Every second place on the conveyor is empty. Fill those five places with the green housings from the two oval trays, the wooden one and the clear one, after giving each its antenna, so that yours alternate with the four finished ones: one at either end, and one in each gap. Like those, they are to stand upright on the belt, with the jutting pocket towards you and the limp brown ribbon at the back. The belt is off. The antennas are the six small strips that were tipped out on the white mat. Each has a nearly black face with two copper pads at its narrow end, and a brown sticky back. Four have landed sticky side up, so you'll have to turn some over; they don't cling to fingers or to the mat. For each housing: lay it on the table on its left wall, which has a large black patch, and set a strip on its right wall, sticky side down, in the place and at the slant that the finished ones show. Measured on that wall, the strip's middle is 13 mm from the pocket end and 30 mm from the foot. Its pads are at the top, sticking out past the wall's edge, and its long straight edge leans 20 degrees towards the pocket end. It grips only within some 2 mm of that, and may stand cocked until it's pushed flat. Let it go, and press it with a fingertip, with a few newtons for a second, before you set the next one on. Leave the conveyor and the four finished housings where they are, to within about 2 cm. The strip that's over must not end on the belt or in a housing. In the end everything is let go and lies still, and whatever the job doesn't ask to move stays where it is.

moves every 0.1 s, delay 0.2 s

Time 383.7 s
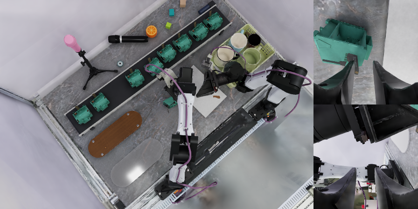C579 R542810321404502472502600502026 L522831323476595521570502571023

L500515495495500500500
L500515495495500500500
L500514495495500500500
L500514495495500500500
L500514495496500500500
L500513495496500500500
L500513495496500500500
L500513495496500500500
L500513495496500500500
L500513495496500500500
L500514495496500500500
L500513495496500500500
L500514495496500500500
L500514495496500500500
L500513495496500500500
L500513495496500500500
L500513495496500500500
L500513495496500500500
L500513495496500500500
L500513495496500500500
L500514495495500500500
L500514495496500500500
L500510496497500500500
L499506498499500500500
L499502499500500500500
L499498501501500500500
L499494501
L499489501
L499484500
L499479500
R508500506 L499470501
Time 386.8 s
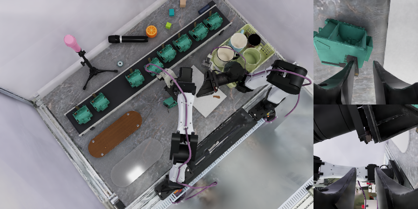C579 R542810321404502472502600502026 L522832323476595520570503571023

R515500512 L500463502
R522500523500503500500 L501463499506504506500
R525502531500506499500 L501467494510508511500
R510503533500510499500 L503476487513510515500
